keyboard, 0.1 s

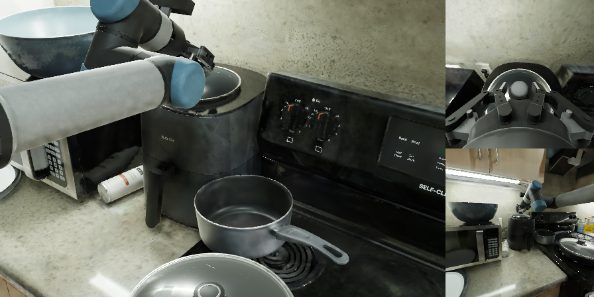R -58 348 1019, 43 60 67, 84 -1 -54, 60. Camera 700, 0 48 88, 100 0 0

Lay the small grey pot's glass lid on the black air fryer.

> a7 r9 s11 i1 z25
